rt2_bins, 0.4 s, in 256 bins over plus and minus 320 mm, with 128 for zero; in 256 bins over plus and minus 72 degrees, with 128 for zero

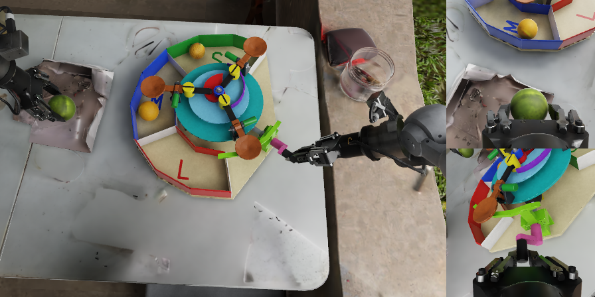R 426 -171 89, 4 75 -66, 72 -49 -50, 18. L 513 360 121, 7 -26 -96, -96 -26 0, 61. Camera 122 -27 896, 37 1 -93, 4 -100 0

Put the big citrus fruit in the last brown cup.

0 128 128 128 128 128 128 255 131 69 139 110 122 108 98
